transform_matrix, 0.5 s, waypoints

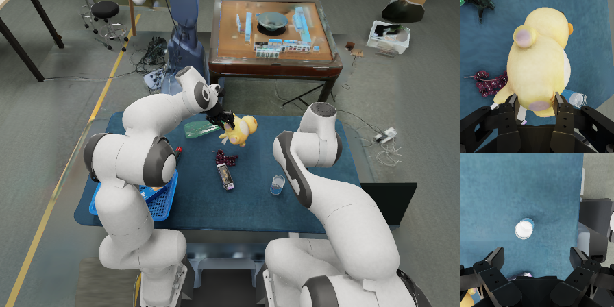R 337 -251 318, 4 0 -100, -100 -1 -4, 85. L 567 24 265, -3 -50 -86, -25 -83 50, 42. Camera -186 -10 1157, 56 1 -83, 5 -100 2
right matrix: 0.011 -0.999 0.042 0.337 -1.000 -0.011 -0.001 -0.251 0.002 -0.042 -0.999 0.318; gripper: 0.085
left matrix: 0.968 -0.247 -0.033 0.567 -0.230 -0.832 -0.504 0.024 0.097 0.496 -0.863 0.265; gripper: 0.042

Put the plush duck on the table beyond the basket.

left matrix: 0.954 -0.290 -0.075 0.654 -0.264 -0.694 -0.670 -0.085 0.142 0.659 -0.739 0.181; gripper: 0.003
